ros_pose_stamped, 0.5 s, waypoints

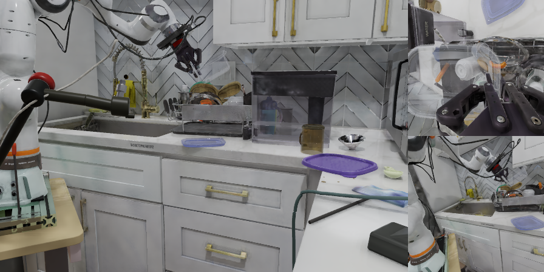R 663 33 249, 34 -44 -83, -60 58 -55, 15. Camera 41 -1202 252, 46 87 -19, 88 -47 0
pose: {position: {x: 0.6627, y: 0.0327, z: 0.2487}, orientation: {x: -0.365, y: 0.884, z: -0.281, w: 0.076}}
gripper: {position: 0.0148}

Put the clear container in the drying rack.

pose: {position: {x: 0.7327, y: 0.0772, z: 0.2229}, orientation: {x: -0.363, y: 0.887, z: -0.280, w: 0.052}}
gripper: {position: 0.0003}
